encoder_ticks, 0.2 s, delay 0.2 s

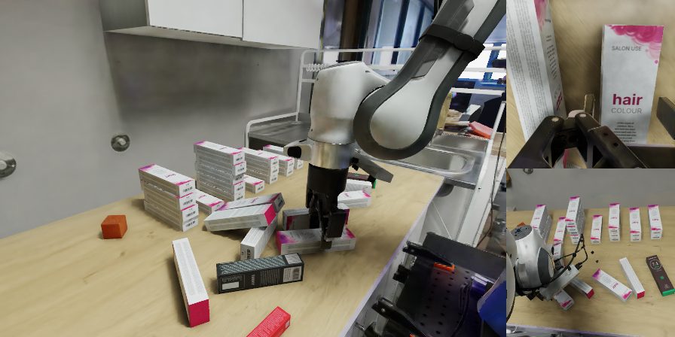R joints 25 -6 -11 -163 -5 156 -32, 351 101 26, 0 0 -100, -77 64 0, 65. Camera 135 569 365, 62 -70 -35, -75 -66 2
2337,1974,1929,198,1995,3824,1689,65

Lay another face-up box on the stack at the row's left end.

2340,1996,1929,204,2001,3840,1683,12
